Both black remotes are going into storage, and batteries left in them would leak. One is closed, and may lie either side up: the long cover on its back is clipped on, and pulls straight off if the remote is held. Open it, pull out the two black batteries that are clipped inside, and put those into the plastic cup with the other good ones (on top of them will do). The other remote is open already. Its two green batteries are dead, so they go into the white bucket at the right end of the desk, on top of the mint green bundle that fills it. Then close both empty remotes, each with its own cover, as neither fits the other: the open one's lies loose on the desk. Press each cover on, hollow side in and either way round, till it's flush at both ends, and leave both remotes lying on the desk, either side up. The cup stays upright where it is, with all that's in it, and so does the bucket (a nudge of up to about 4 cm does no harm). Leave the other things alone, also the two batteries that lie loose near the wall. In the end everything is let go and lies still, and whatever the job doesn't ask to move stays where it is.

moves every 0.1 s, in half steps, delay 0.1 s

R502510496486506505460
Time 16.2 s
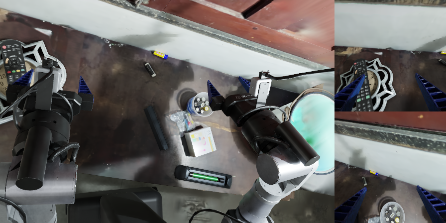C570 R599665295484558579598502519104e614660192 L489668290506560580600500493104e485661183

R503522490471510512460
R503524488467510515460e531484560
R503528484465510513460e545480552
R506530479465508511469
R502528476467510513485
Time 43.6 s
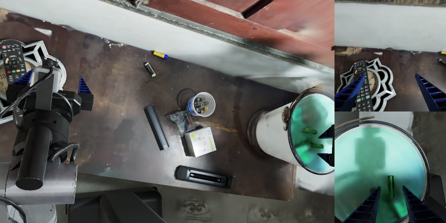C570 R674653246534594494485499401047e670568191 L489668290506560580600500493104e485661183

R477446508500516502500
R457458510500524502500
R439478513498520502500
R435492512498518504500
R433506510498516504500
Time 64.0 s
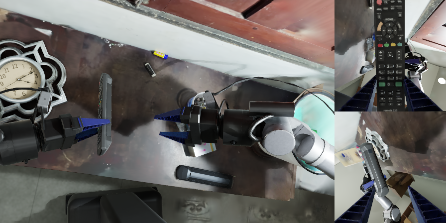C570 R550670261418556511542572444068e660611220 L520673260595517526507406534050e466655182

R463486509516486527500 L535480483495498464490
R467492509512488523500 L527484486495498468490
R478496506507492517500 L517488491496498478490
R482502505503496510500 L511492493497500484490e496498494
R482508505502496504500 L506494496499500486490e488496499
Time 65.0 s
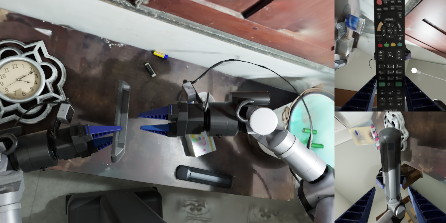C570 R537667263406534504530587461068e651630219 L528668256595485528474411538050e473658180

R488506501502498504500 L504494500499500492490e488496501
R494504501
hold
hold
hold
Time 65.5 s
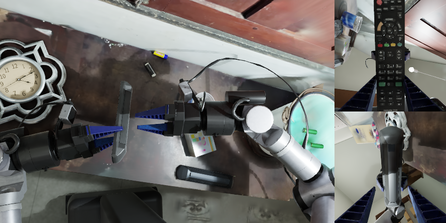C570 R536668263406533503529588462068e648632220 L529667256594482529471412538050e472658180

R482510502498500502500
R466514503498498504500
R472512500
R480512502
R480512502
R478508502500498502500
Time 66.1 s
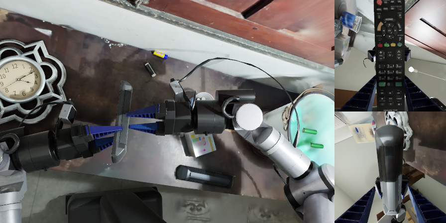C570 R530671263405531502528588462068e644635221 L529667256594482529471412538050e472658180

R484506503
R488506501
R488506499
R488506499
R488504501
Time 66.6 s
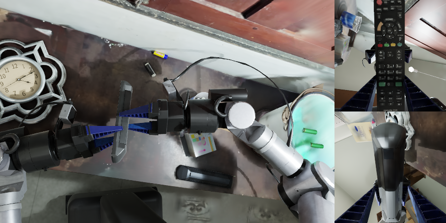C570 R526672263405530501527588462068e641636223 L529667256594482529471412538050e472658180

R488504501
R490504501
R496502500
hold
hold
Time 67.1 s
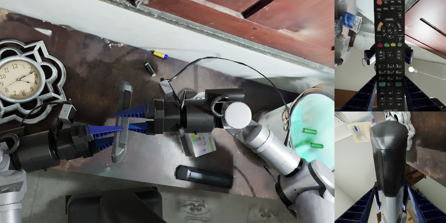C570 R525672263405530501527588462068e640637223 L529667256594482529471412538050e472658180

hold
R500502502502500500460
R500502500502500500460
R500500500500500500460
R500502500500500500460
R500502500500500500460
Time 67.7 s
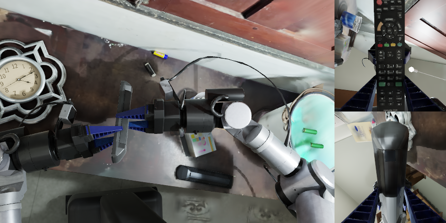C570 R525672264405530502527589462050e640637223 L529667256594482528471412538050e472658180

R500502500500500500460
hold
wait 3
L500500500500500498523
L500500500500500498523
L500500500500500500519
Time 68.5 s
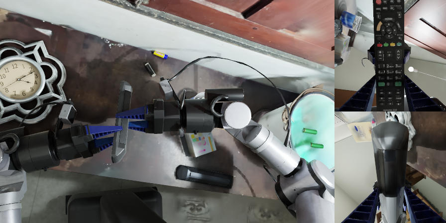C570 R525673264405530502527588462050e639637223 L529667256594481528470412538069e472658180

R498496500 L500504500
R498496500 L500504500
R500496500 L498504498
hold
L477506492
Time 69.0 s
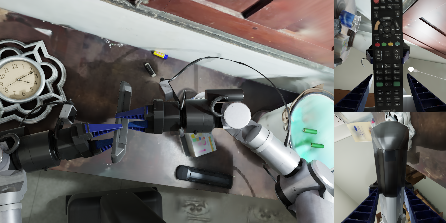C570 R525673263405530502527588462050e640637223 L529667256594481528471412538071e471658180

L455510486
R516494501 L453510488507500507500
R532488499 L463508491513500513500
R538492501497502492490 L480504496522502520500
R532496499497502486490 L490502501526502526500
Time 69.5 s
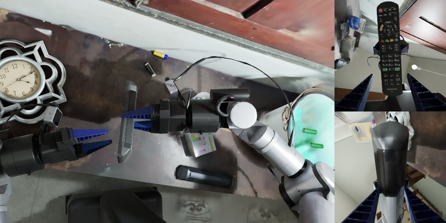C570 R529671264405531502528588461050e642635223 L520669254595486527477408532071e467656180

R524504502498502480490 L499500506528502528500e471486494
R518514502496502474490 L504500506528502528500e473486494
R514520505494502472490 L512502503526504528500
R513526507494502472490 L514502505528504528500
R513534509494500472490 L519502506528502528500
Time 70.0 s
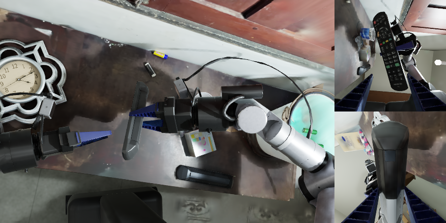C570 R535675265415552502546577455050e646623229 L521670255597506524505400505071e462653179

R513536509494500474490 L521502506528502528500
R515540511494502472490e480480526 L522504504528504528500
R513542509496502472490 L523506506528504528500
R511540509496502472490 L524510504526504528500
R513540509494504472490 L526510504526504526500
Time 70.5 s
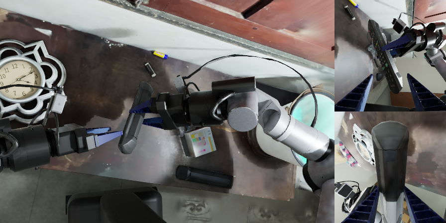C570 R538685267430572500562560450050e642616236 L526673258593525526531407481071e461652177

R515540509496504472490 L526514502528504526500
R515540509498504472490 L526516502528502528500
R515538507498504472490 L526518500526502528500
R515538507498506472490 L528518498528504526500
R516536505498506472490 L526522496528504526500e518508478
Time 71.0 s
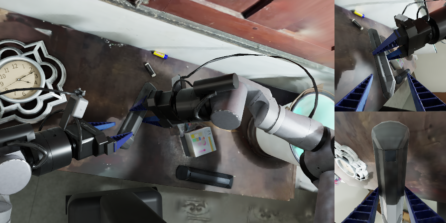C570 R542694269450587500572541444050e633612243 L531678259585541533552426458071e462653174

R516534505498506472490 L524526494526502528500
R516532505500506472490 L522526494526502526500
R516530505500506472490 L522528494526502526500
R514528503500508472490e457506512 L520532494526502526500
R514528503500508474490e454508508 L519532492526504526500
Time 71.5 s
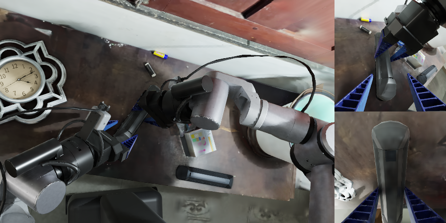C570 R546702270474597501576521439050e622610247 L535686259573552544568454443071e466654167

R510526499498508474490 L517536493526502526500
R514526503500506472490 L515536493526502526500
R510524503500506474490 L513538491524502524500
R510524503498506476490 L511534493520502520500
R506518503498504482490 L509526493513502515500
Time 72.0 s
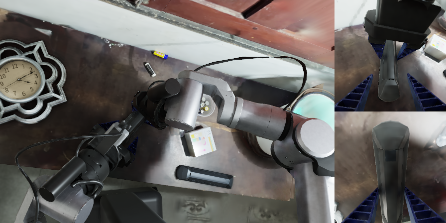C570 R548709270496600500575503434050e610611249 L537696258560557556575487435071e472655159

R504516504499502492490 L508522495509502509500
R504518504 L506520496506500505500
R502518500 L504518496504500506500
R502516500 L504514498504500504500e492496499
R502514500 L504512500504500504500e488496501
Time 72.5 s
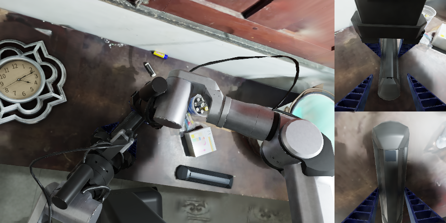C570 R549712270500600500575500433050e605613249 L538701258556557560575496434071e475655156

R502514500 L502512498
R500512500 L504510498502502504500
R502512502 L502510500504502504500
R502510502 L504506500
R502506500 L504504498
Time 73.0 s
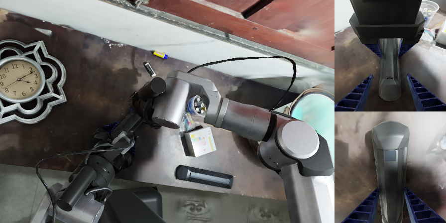C570 R549714270500600500574500433050e604614248 L537703258554557561575500434071e474655156

L504500498
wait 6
R500504500
R500510500
R500508500
R500506500
R500504502
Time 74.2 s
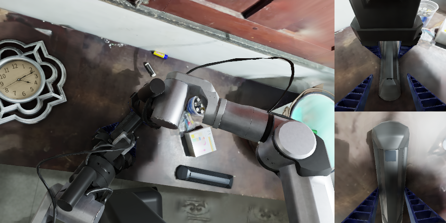C570 R549716270500600500575500433050e604615248 L538703258555557561575500433071e474655155

R500506500
R500506500
R500500500
hold
R500498500
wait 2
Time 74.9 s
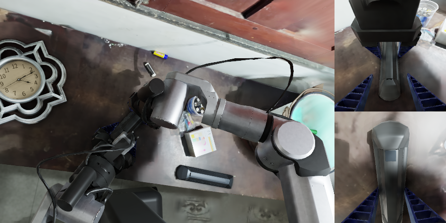C570 R549716270500600500575500433050e603616248 L538703258555557561575500433071e474654155

hold
hold
R500500500500500500514 L496514500
R500500500500500500509 L494528499
R500500500500500500507 L494534499
L496528500
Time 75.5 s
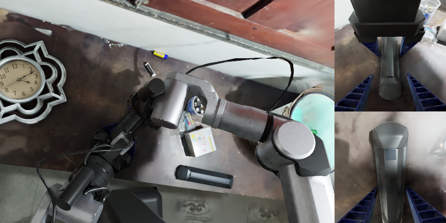C570 R549716270500600500575500433058e604615248 L537708258555557561575500434071e474654156

L498516500
R500494500 L500514500
R500490500 L500514502
R502488500 L500514502
R500492500 L500508500
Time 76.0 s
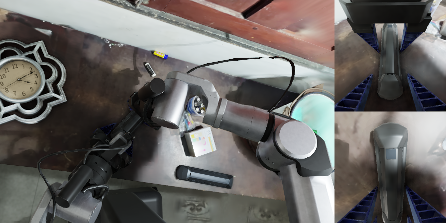C570 R549715270500600500575500433058e604615248 L537711258555557561575500434071e473655156

R500494500 L500508500
R500492500 L498510500
R500490500 L498512502
R500490500 L498512502
R500494498 L500506502
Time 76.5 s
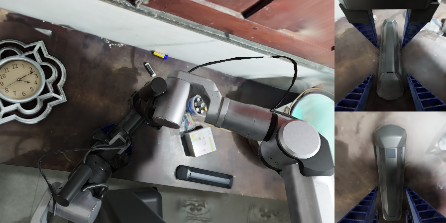C570 R549713270500600500575500433058e605614248 L537714258555557561575500434071e473655157

hold
hold
hold
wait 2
L498500500500502500460
L500500498500502500460
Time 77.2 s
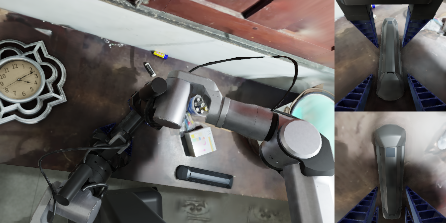C570 R549713270500600500575500433058e605613248 L537714258555557561574500433058e473655157

L500500500500500500460
L500500500500500500460
L500500500500500500460
L500500500500500500460
hold
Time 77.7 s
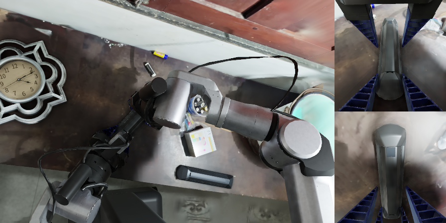C570 R549713270500600500575500433058e605613248 L537714258555557561574500433050e473655158

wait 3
R502500504500502500485 L500502500
R507500507500502500485 L500504500
R509500511500504498491 L500504500
R505500508 L500504498
R500500502 L500504498
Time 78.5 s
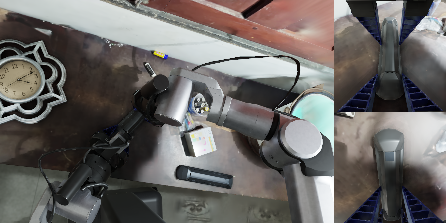C570 R551713272501600500573499432043e605613249 L537714258555557561574500433050e473655158

L500504498
L500504498
L500504498
L500504498
L498504498
L498504498
L498504498
R500502498500500500460 L498504498
R498500498500500500460 L500504498
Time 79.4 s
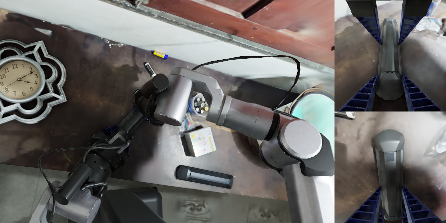C570 R550713272501600500573499432033e605613249 L537714258555557561574500433050e473655158

R500500500500500500468 L498504498
R500500500500500500468 L498504498
R500500500500500500468 L498504498
L498504498
L498504498
L498504498
L498504498
L498504498
L498504498
L498504498
L498504498
R500494500 L498504498
R500488500 L498504498
R504468496500496502490 L498504498
R508452495500492502490 L498504498
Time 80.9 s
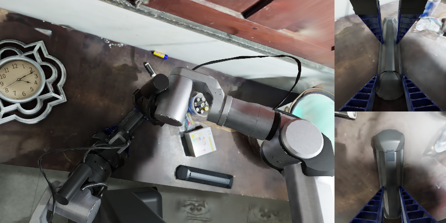C570 R551710271500600500574500433032e607612249 L537714258555557561574500433050e473655158

R522460480502486502490 L498504498
R533476465502482504490 L498504498
R536496451500482502490 L498504498
R531506443500484502490 L498504498
R523514440500486502490e539516489 L498504498
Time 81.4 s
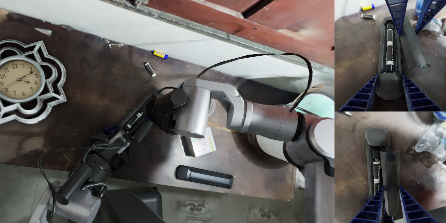C570 R557705263499600501582502442032e617607249 L537714258555557561574500433050e473655158

R519520440500488500490e527522488 L498504498
R507512461498492500490 L498504498
R503512470500492498490 L498504498
R501516470500492498490 L498504498
R501520464498492498490 L498504498
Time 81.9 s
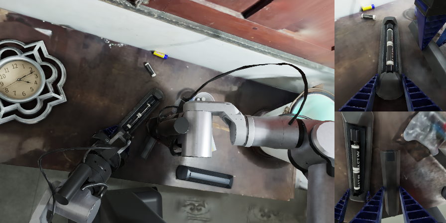C570 R560709251499600500587501451032e621610248 L537714258555557561574500433050e473655158

R500512480 L498504498
R499514488500496500490 L498504498
R498518494502494500490 L498504498
R499518494 L498504498
R500514496500498500490 L498504498
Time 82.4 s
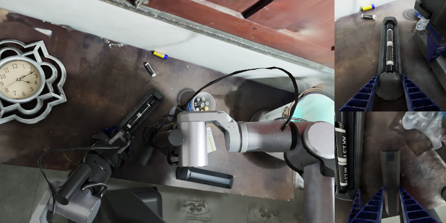C570 R560713247500600500589500455032e620613247 L537714258555557561574500433050e473655158

R500512498 L498504498
R500512500500498500490 L498504498
R500512500500496500490 L498504498
R500512498 L498504498
R498508500 L498504498
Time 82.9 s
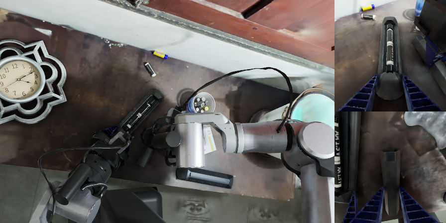C570 R560715246500600500590500457032e620615247 L537714258555557561574500433050e473655158

R500504502 L498504498
Re504508496 L498504498
L498504498
L498504498
L498504498
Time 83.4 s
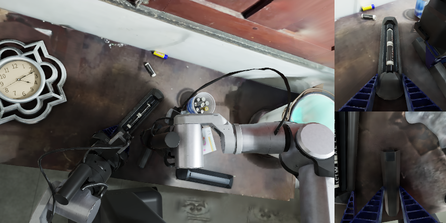C570 R560716246500600499590500457032e620616246 L537714258555557561574500433050e473655158

L498504498
L498504498
L498504498
L498504498
L498504498
R500500500500498500514 L498504498
R500500500500498500512 L498504498
R500500498500500500511 L498504498
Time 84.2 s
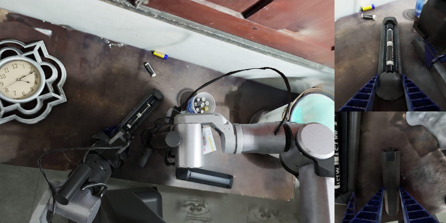C570 R560716246500600500590500457043e620616246 L537714258555557561574500433050e473655158

L498504498
L498504498
L498504498
R501478506500504500500 L498504498
R501454512500510500500 L498504498
R495454539500516504500 L498504498
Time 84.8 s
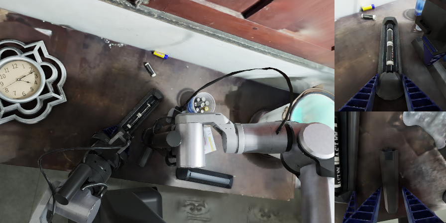C570 R560712247500600500589500454044e620614247 L537714258555557561574500433050e473655158

R495466557498518504500 L498504498
R494474571500518502500 L498504498
R488476571502514502500 L498504498
R482480568500512502500e478504504 L498504498
R479482566500514500500e470508505 L498504498
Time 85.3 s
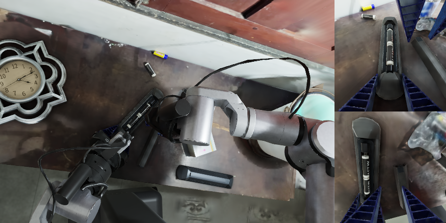C570 R558705263498600499582501443044e619610248 L537714258555556561574500433050e473655158

R485492537500510500500 L498504498
R483500534502510498500 L498504498
R479506536502510498500 L498504498
R477506536502510498500 L498504498
R490504521500506498500 L498504498
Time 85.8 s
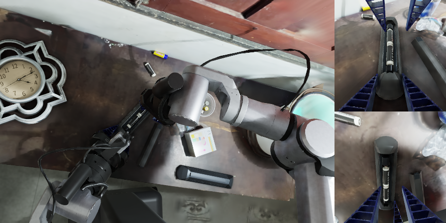C570 R554705273499600500576501435044e612612249 L537714258555556561574500433050e473655158

R495510508 L498504498
R498518504500504500500 L498504498
R496522500 L498504498
R498520500 L498504498
R498516500 L498504498
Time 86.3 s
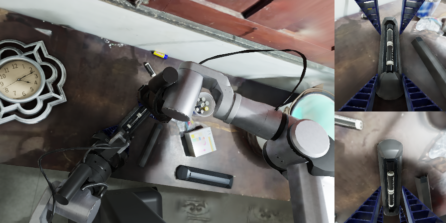C570 R553709274500600500575500433044e609614248 L537714258555556561574500433050e473655158

R500514500 L498504498
R498512500 L498504498
R498512500500502500500 L498504498
R498512500 L498504498
R498508500 L498504498
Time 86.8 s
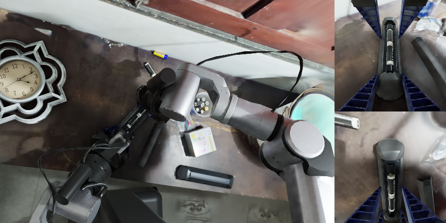C570 R553712274500600500574500433044e608615248 L537714258555556561574500433050e473655158

R498504500 L498504498
L498504498
L498504498
L498504498
L498504498
L498504498
L498504498
R500500500500500500460 L498504498
R500500500500500500460 L498504498
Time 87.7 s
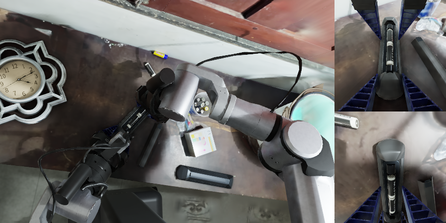C570 R553712274500600500574500433030e607616248 L537714258555556561574500433050e473655158

R500500500500500500470 L498504498
R500500500500500500483 L498504498
R500500500500500500483 L498504498
R500500500500500500483 L498504498
L498504498
L498504498
L498504498
L498504498
L498504498
L498504498
L498504498
L498504498
R500500500500500500514 L498504498
R500500500500500500511 L498504498
R500500500500500500508 L498504498
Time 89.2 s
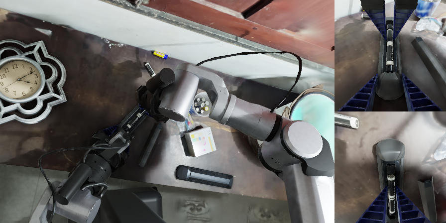C570 R553712274500600500574500433028e607616248 L537714258555556561574500433050e473655158

L498504498
L498504498
L498504498
L498504498
L498504498
R500498500 L498504498
L498504498
L498504498
L498504498
L498504498
L498504498
L498504498
L498504498
L498504498
L498504498
R500498500500500500473 L498504498
R500498500500500500473 L498504498
R500500500500500500486 L498504498
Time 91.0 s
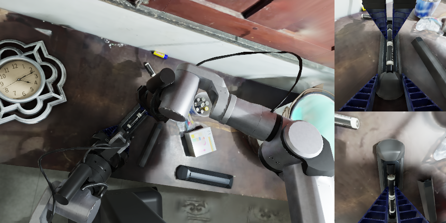C570 R553712274500600500574500433013e608616248 L537714258555556561574500433050e473655158

R500500500500500500487 L498504498
R500500500500500500487 L498504498
L498504498
L498504498
L498504498
L498504498
L498504498
L498504498
L498504498
L498504498
L498504498
R500498500 L498504498
R500496500 L498504498
R500494500 L498504498
R500494500 L498504498
R500494500 L498504498
R500496500 L498504498
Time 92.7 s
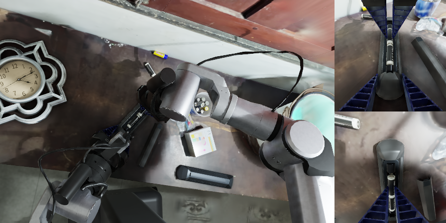C570 R553711274500600500574500433013e608615248 L537714258555556561574500433050e473655158

R500496500 L498504498
R500494500 L498504498
R500482500 L498504498
R500472500 L498504498
R517458507 L498504498
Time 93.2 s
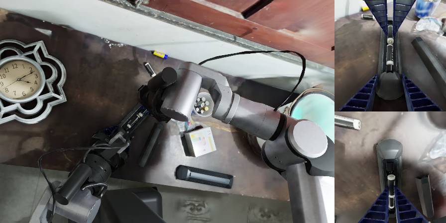C570 R553707274500600500574500433013e610613248 L537714258555556561574500433050e473655158

R533450511 L498504498
R550454518500498500490 L498504498
R553462514 L498504498
R559468513 L498504498
R559470513500498500490 L498504498
